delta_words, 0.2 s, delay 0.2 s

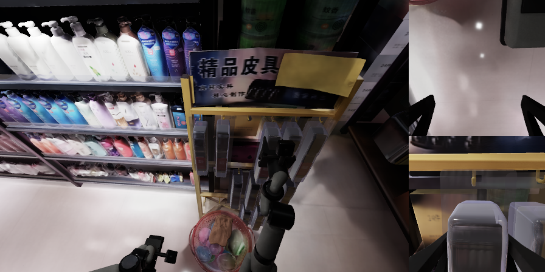R 213 511 398, 8 -5 100, 100 1 -8, 49. L -252 952 113, 1 100 0, -15 0 -99, 90. Base. Camera 1511, -3 77 64, 100 4 0

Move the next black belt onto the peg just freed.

R down 1 away 5 tipaway 0 close 5 B500500500
